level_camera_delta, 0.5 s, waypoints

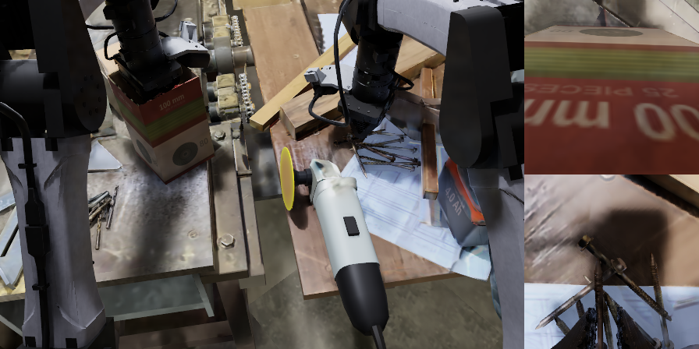R 141 523 529, -1 100 5, 52 -4 86, 16. L -197 463 541, 0 100 -3, 64 -2 -77, 21. Camera 567, -4 77 64, 100 6 0

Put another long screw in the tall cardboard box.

R496526498495499499499 L500498502501500500501
